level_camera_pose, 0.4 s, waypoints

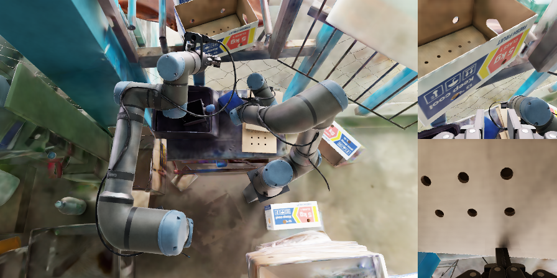R 291 1404 726, 27 91 32, -94 18 28, 0. L 12 927 611, 41 70 58, 90 -22 -38, 27. Camera 2031, 0 95 30, 100 0 0
R573851431527591532406518528000 L503732403541570558590478462027

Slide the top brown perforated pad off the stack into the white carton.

L509767396538573557586495449028
